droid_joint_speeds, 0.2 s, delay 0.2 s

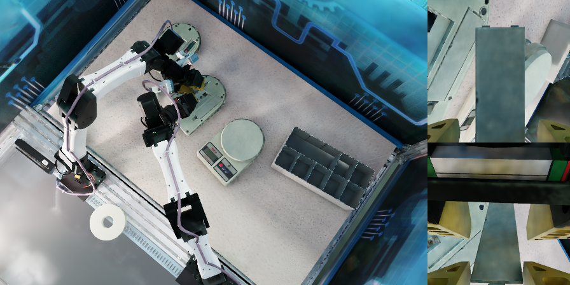R joints 59 130 111 -28 48 -20, 403 114 161, 87 1 -50, 43 -53 73, 28. L joints -7 119 97 -47 47 -44, 446 122 143, 16 -75 -65, 39 -55 74, 46. Camera 138 -195 1281, 17 13 -98, 62 -79 0

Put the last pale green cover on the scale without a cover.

[0.00, 0.00, 0.00, 0.00, 0.00, 0.00, 0.75, 0.00, 0.00, 0.00, 0.00, 0.00, 0.00, 0.74]
